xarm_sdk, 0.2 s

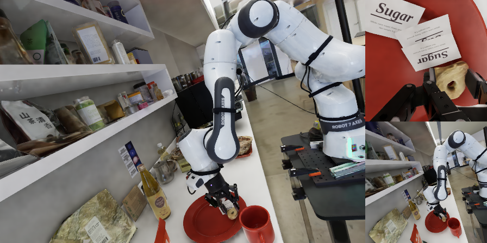R 450 230 28, -17 -1 -99, -98 -5 17, 44. Camera 250 782 531, 40 -89 -19, -87 -31 -37
arm.set_servo_cartesian([450.4, 230.0, 28.4, 170.1, -0.2, -87.1])
arm.set_gripper_position(421)

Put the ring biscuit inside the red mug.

arm.set_servo_cartesian([455.3, 230.8, 40.0, 170.6, 0.0, -87.4])
arm.set_gripper_position(416)
